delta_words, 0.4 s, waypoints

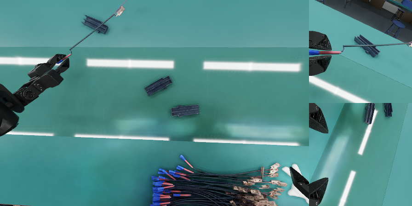R 434 504 -152, -21 82 53, 94 1 35, 92. L -434 627 237, 15 63 76, 39 67 -63, 9. Camera 725, -6 100 6, 100 6 0

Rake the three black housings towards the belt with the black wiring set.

L left 37 down 7 away 31 tipnear 1 ccw 28 tipright 4 close 9
